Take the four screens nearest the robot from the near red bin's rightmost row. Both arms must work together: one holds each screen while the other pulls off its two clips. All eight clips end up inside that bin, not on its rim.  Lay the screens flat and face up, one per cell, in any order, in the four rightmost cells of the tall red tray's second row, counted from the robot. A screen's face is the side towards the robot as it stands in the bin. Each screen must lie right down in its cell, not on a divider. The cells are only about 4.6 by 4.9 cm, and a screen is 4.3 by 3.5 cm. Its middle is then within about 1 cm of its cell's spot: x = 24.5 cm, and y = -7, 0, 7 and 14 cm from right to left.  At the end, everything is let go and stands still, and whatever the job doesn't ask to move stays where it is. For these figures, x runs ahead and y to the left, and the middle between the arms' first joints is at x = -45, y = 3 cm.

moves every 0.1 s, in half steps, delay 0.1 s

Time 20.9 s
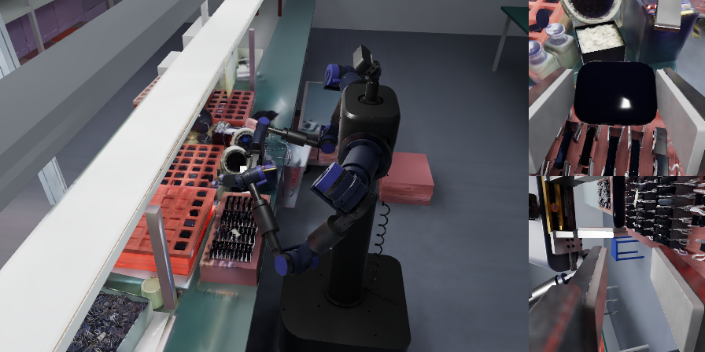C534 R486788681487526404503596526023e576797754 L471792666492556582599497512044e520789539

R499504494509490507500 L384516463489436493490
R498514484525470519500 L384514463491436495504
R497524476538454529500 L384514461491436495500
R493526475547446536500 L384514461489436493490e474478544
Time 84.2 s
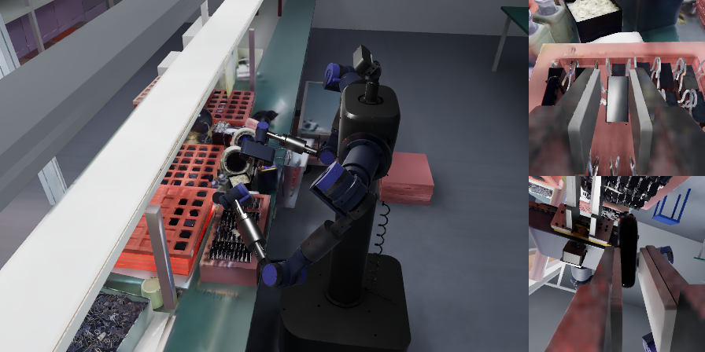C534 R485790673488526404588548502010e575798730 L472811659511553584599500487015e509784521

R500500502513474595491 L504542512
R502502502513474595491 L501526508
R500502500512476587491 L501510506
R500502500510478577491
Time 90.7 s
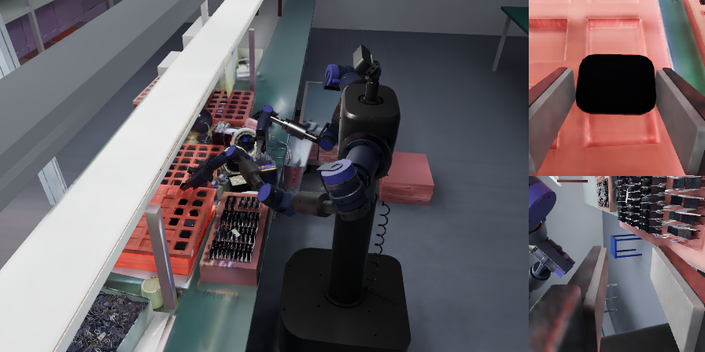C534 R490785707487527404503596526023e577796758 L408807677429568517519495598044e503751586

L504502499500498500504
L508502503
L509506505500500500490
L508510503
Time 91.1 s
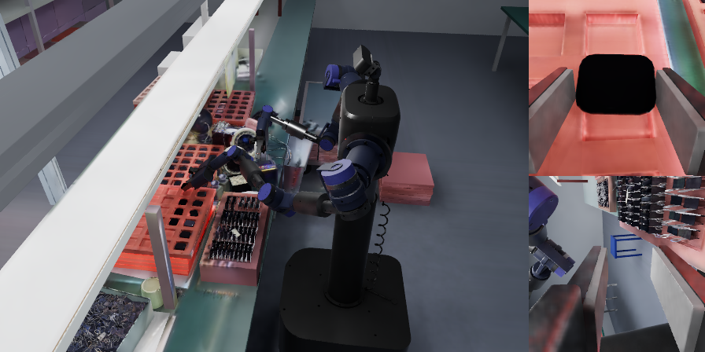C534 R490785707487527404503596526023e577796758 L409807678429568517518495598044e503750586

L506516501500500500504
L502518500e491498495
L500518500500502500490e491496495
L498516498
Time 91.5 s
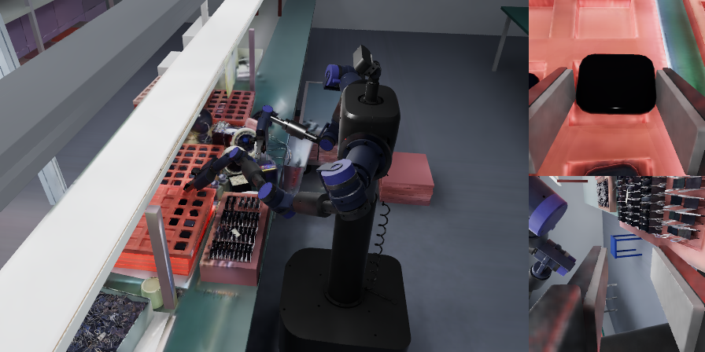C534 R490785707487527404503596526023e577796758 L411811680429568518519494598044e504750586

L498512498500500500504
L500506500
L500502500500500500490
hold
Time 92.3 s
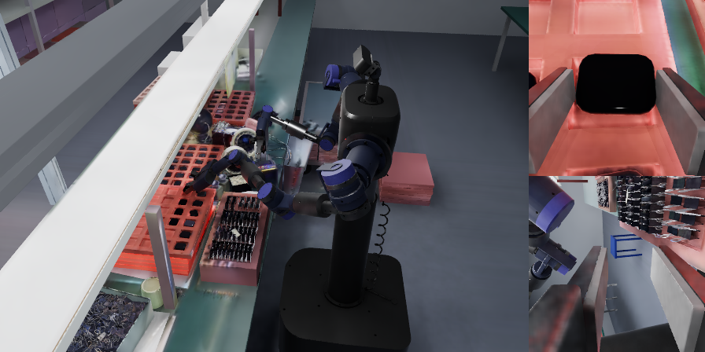C534 R490785707487527404503596526023e577796758 L410812679429568518519494598044e503750586

L498498500500500500504
L500500500
L500500500500500500490
hold
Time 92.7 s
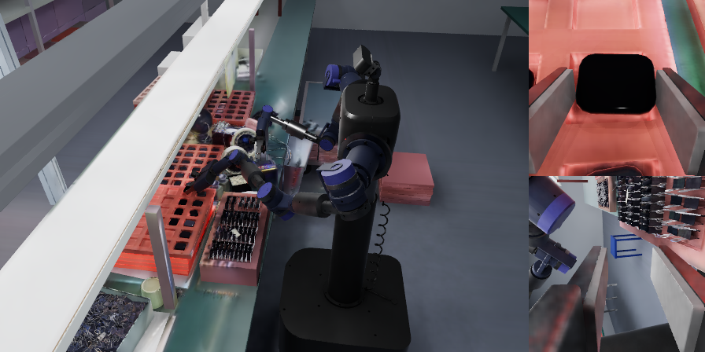C534 R490785707487527404503596526023e577796758 L411813679429568518519494598044e503750586

L500500500500500500504
hold
L500500500500500500490
L500502498
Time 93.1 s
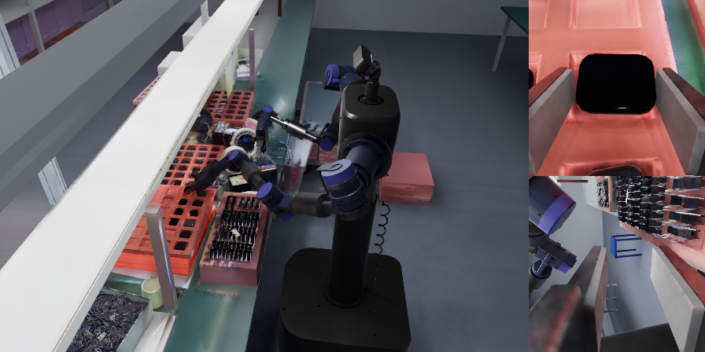C534 R490785707487527404503596526023e577796758 L411813679429568518519494598044e503750585

L497502496500500500504
L497502496
L497504496500500500490
L497502496
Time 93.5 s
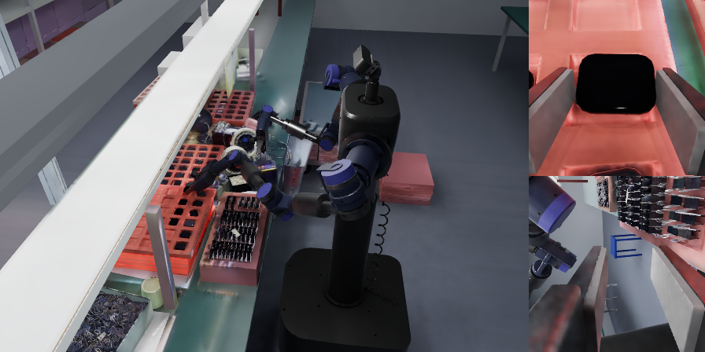C534 R490785707487527404503596526023e577796758 L410813679429568518519493598044e502750585

L500500498500500500504e490492497
Le492492497
L500500498500500500490
hold
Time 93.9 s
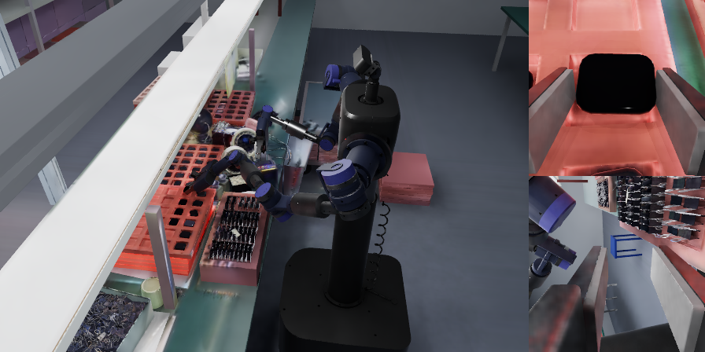C534 R490785707487527404503596526023e577796758 L410813679429568519519493598044e501749584

L498502498498500500504
hold
L502500500500500500490
hold
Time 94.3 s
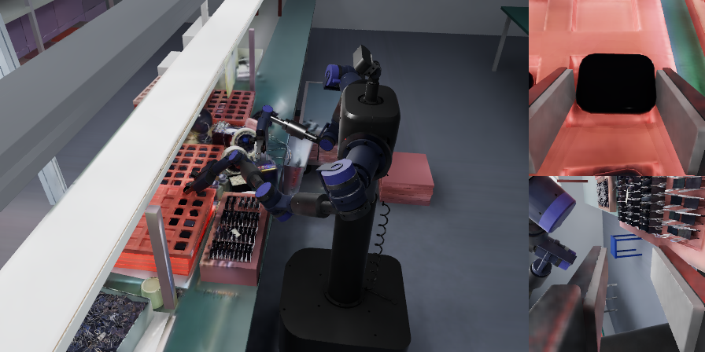C534 R490785707487527404503596526023e577796758 L410813679429568519519493598044e501749585

L500500500500500500504
hold
L498500498500500500490
L496500497
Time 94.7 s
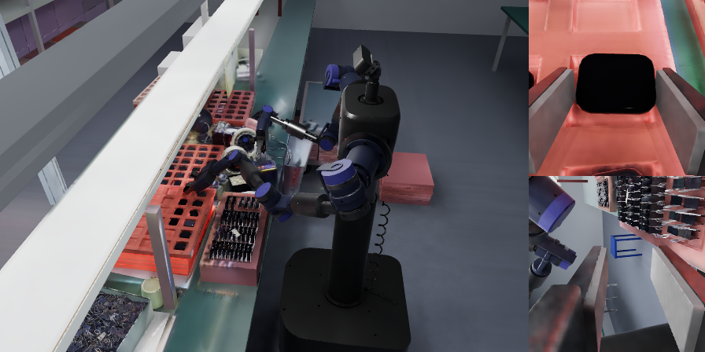C534 R490785707487527404503596526023e577796758 L410813679429568519519493598044e501749584

L495500495500500500504
L495500495
L497500496500500500490
L497500496e489492495
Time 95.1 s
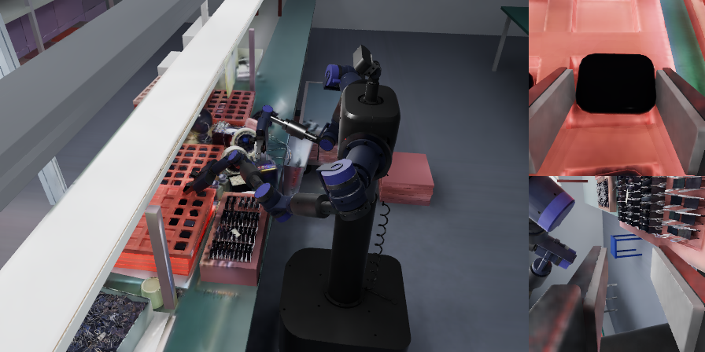C534 R490785707487527404503596526023e577796758 L410813679430568519520493598044e501749584

L497500496498500500504e492492497
L497500496
L498500498500500500490
L497500496
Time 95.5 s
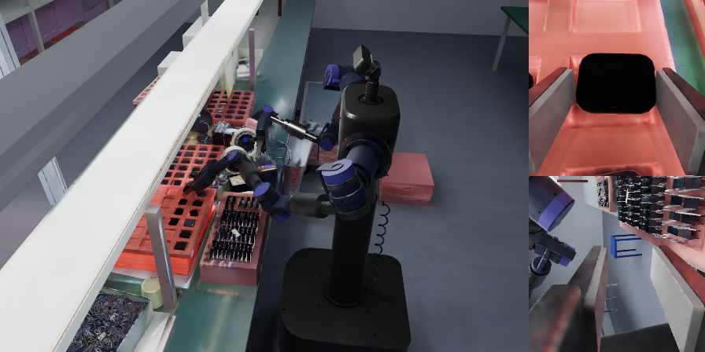C534 R490785707487527404503596526023e577796758 L410813679430568519520493598044e500748584

L499500496498500502504
hold
L497500496498500500490
hold
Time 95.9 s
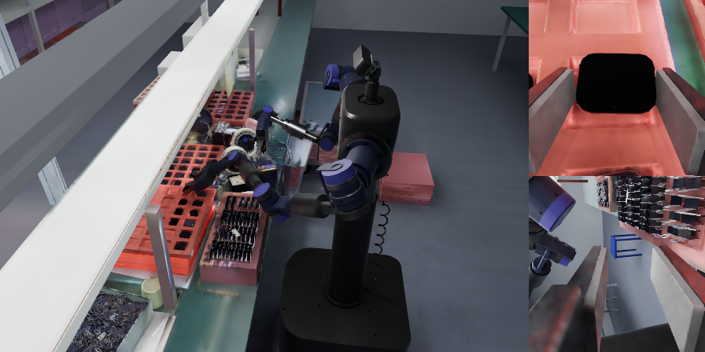C534 R490785707487527404503596526023e577796758 L410813679429568519520493598044e500749583

L497500496500500500504
hold
L497500496498498500490
hold
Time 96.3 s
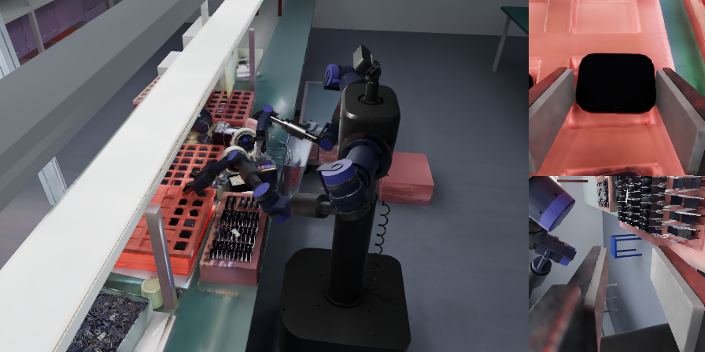C534 R490785707487527404503596526023e577796758 L410813679429568519520493598044e499749583

L500500498500500500504
hold
L499500496500500500490
hold
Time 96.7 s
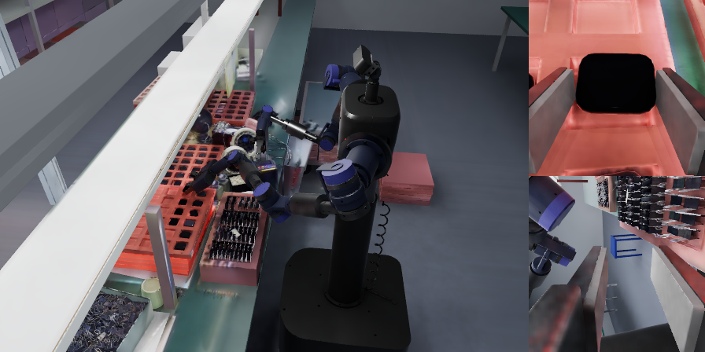C534 R490785707487527404503596526023e577796758 L410812679429568519519492598044e500748584

L498500498498500500504
hold
L500500498500500500490
L499500496500500500514
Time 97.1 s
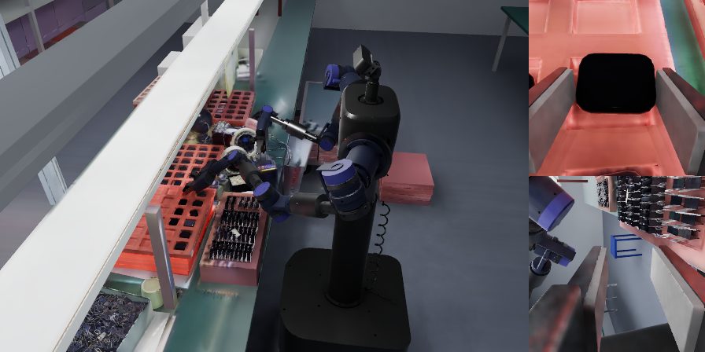C534 R490785707487527404503596526023e577796758 L410812679429568519519492598044e500748584

L497500496498500500510
hold
L500500500500500500500
hold
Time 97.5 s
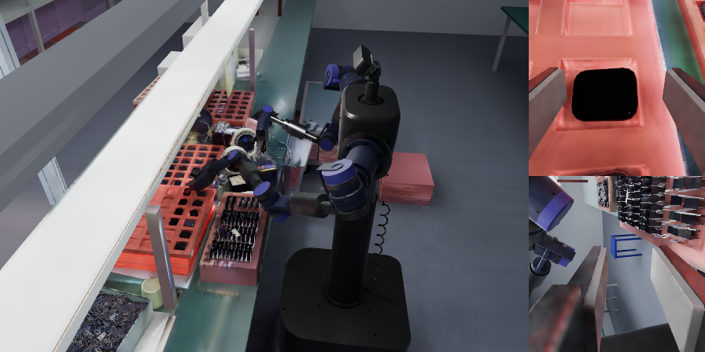C534 R490785707487527404503596526023e577796758 L410812681430568521520491598054e500748584

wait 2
L498498500
L496496501
L490492497496498501460
L483488494494498501460
L490488499498498500466e493478509
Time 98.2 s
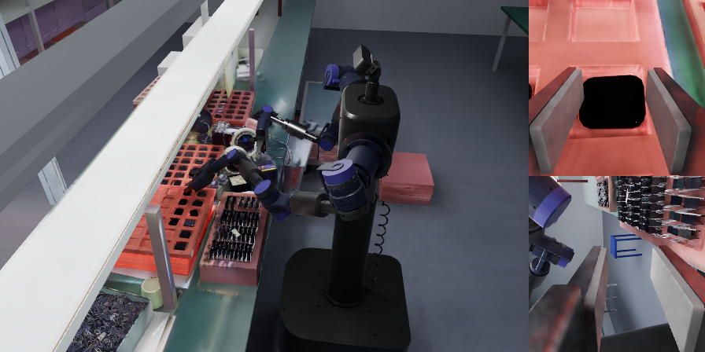C534 R490785707487527404503596526023e577796758 L408811680429568519519493598026e500746586

L494492499500498500482e490482503
L494494499
hold
hold
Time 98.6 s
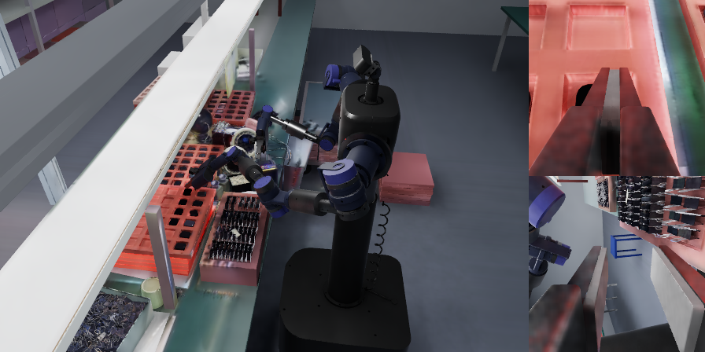C534 R490785707487527404503596526023e577796758 L408810681429569518519494598000e500744587

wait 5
L500502500
L500504500
L500504500
L500504500
L500506500
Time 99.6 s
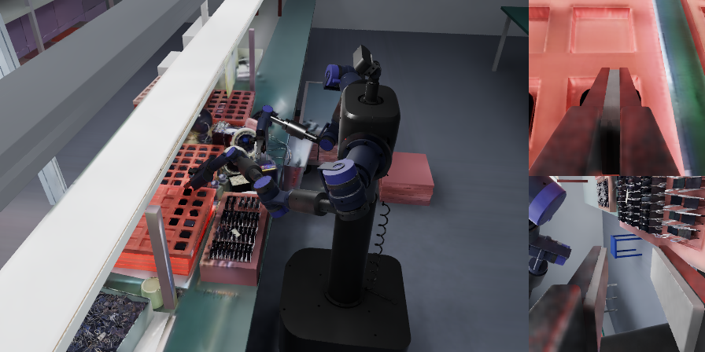C534 R490785707487527404503596526023e577796758 L407810680429568518519494598000e500743587

L500506500e492492499
Le490488497
L498502500
L500504500
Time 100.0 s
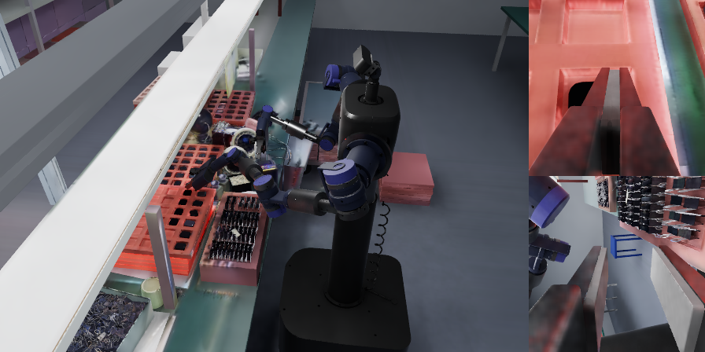C534 R490785707487527404503596526023e577796758 L408811681429569518519494598000e499742588

L502506500
L500504500
L500502500
L500504500
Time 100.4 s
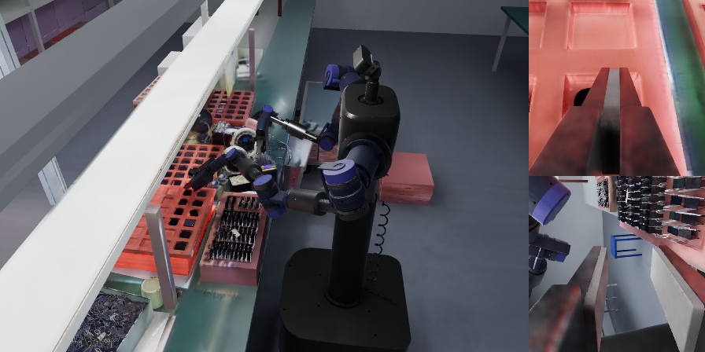C534 R490785707487527404503596526023e577796758 L408811680429568518519494598000e499742588

L500506500e494490501
Le492488499
L500500500
L500500500
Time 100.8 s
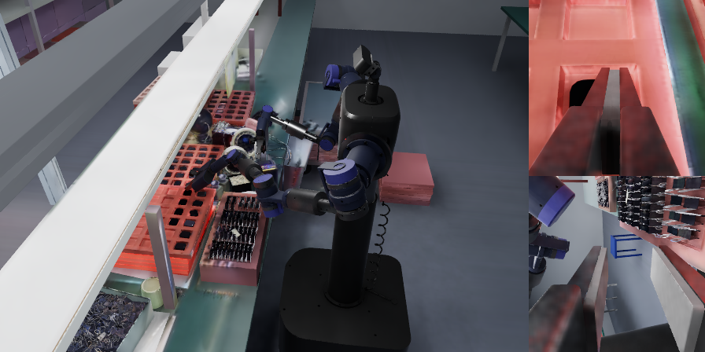C534 R490785707487527404503596526023e577796758 L408813681429568518519494598000e499741588

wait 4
L500502500
hold
hold
L500502498
L499504496
L499504494e485490492
L499504492e483488490
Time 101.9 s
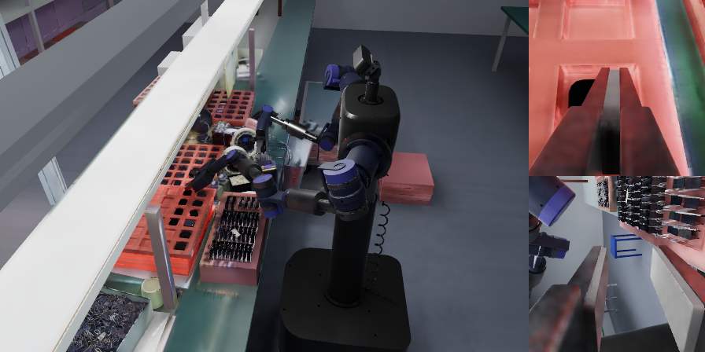C534 R490785707487527404503596526023e577796758 L408813681429568519519493598000e498741587

L497502492
L497502494
L499500496
L502498498
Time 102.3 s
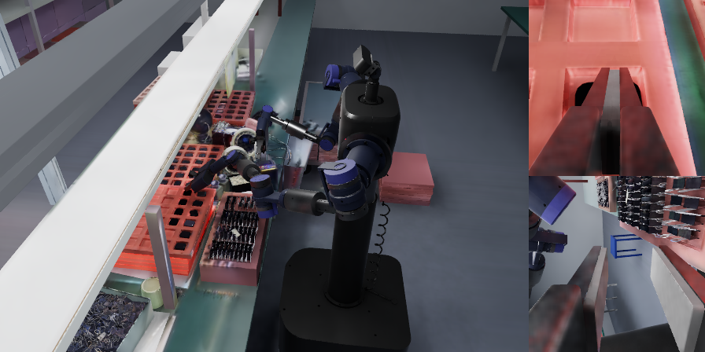C534 R490785707487527404503596526023e577796758 L408813680429568519519493598000e495739585

L508480499500500500540
L514464498500500500540
L508472497500500500536
L504484497500500500514e483482492
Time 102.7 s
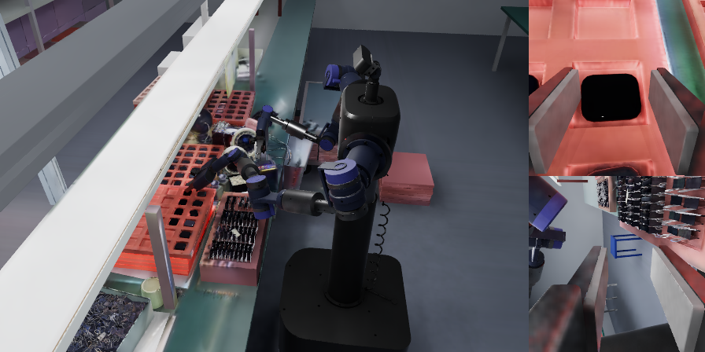C534 R490785707487527404503596526023e577796758 L411810679430569518519493598044e492738583

L502494498e490484497
hold
hold
hold
